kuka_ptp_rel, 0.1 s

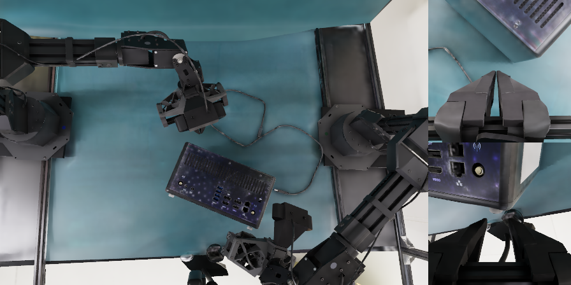R joints 48 16 -7 -21 79 159, -286 -113 176, 21 31 -93, -29 -89 -36, 24. L joints 9 17 -6 -32 74 87, -31 -6 179, -48 -20 -86, -37 93 -1, 0. Camera -179 -17 815, 18 -4 -98, 2 -100 4

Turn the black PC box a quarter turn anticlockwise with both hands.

R: PTP_REL {A1 -0.24, A2 0.26, A3 -0.25, A4 -0.27, A5 -0.07, A6 0.03}
R: GRIP(24.6)
L: PTP_REL {A1 -0.01, A2 0.33, A3 0.03, A4 -0.17, A5 -0.05, A6 0.34}
